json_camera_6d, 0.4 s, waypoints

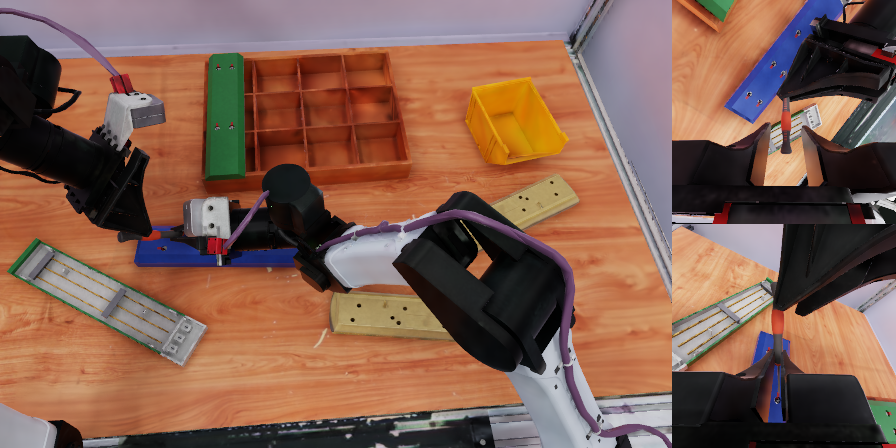R -222 14 671, -100 6 2, -6 -100 1, 9. L -258 -9 627, 55 31 78, 64 44 -63, 39. Camera 697, 2 -46 -89
{"right": {"position": [-0.222, 0.014, 0.671], "rotation": [-0.017, -0.011, -1.000, -0.059, -0.998, 0.012], "gripper": 0.009}, "left": {"position": [-0.258, -0.009, 0.627], "rotation": [0.534, -0.844, -0.042, 0.645, 0.439, -0.626], "gripper": 0.039}}

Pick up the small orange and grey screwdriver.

{"right": {"position": [-0.215, 0.001, 0.651], "rotation": [-0.068, -0.239, -0.969, 0.155, -0.962, 0.226], "gripper": 0.000}, "left": {"position": [-0.252, -0.013, 0.625], "rotation": [0.533, -0.796, -0.286, 0.426, 0.545, -0.722], "gripper": 0.040}}
